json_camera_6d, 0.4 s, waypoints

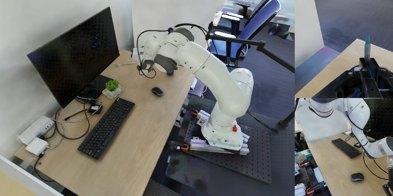R 203 -276 1337, 91 11 40, 19 74 -65, 9. Camera 930, 0 -66 -75
{"arm": {"position": [0.203, -0.276, 1.337], "rotation": [0.367, -0.666, -0.650, 0.190, 0.737, -0.648], "gripper": 0.009}}

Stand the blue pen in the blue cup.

{"arm": {"position": [0.203, -0.276, 1.336], "rotation": [0.359, -0.669, -0.651, 0.193, 0.735, -0.650], "gripper": 0.005}}
